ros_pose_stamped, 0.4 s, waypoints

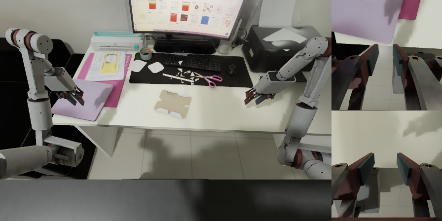R 516 -379 168, 18 -1 -98, 0 -100 1, 41. L 513 379 167, 7 0 -100, 0 -100 0, 27. Base. Head 0 58. Camera 117 -1 729, 53 0 -85, 0 -100 0
right_pose: {position: {x: 0.5164, y: -0.3794, z: 0.1677}, orientation: {x: 0.996, y: -0.002, z: 0.089, w: 0.003}}
right_gripper: {position: 0.0406}
left_pose: {position: {x: 0.5128, y: 0.3793, z: 0.1671}, orientation: {x: -0.999, y: -0.001, z: -0.033, w: 0.000}}
left_gripper: {position: 0.0265}
base: {forward: 0.0000, left: 0.0000, turn_left: 0.000}
head: {pan: 0.000, tilt: 1.013}

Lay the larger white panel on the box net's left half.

right_pose: {position: {x: 0.5166, y: -0.3794, z: 0.1680}, orientation: {x: 0.996, y: -0.001, z: 0.090, w: 0.003}}
right_gripper: {position: 0.0394}
left_pose: {position: {x: 0.5129, y: 0.3794, z: 0.1672}, orientation: {x: -0.999, y: -0.001, z: -0.034, w: 0.001}}
left_gripper: {position: 0.0256}
base: {forward: 0.0196, left: -0.0024, turn_left: 0.000}
